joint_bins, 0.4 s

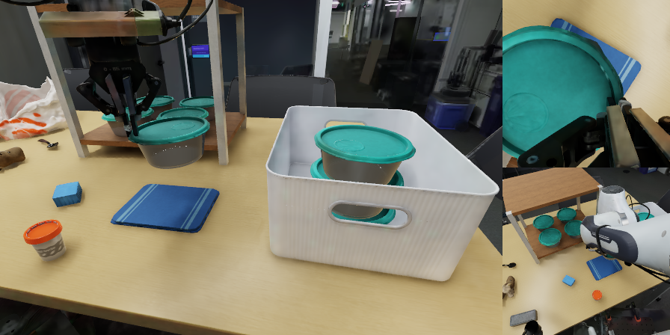R joints 13 -18 5 -141 0 123 -36, 415 132 185, -1 -2 -100, -81 59 -1, 8. Camera 174 -316 338, 71 54 -46, 59 -80 -2

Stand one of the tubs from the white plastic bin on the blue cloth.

132 146 130 111 128 164 124 0
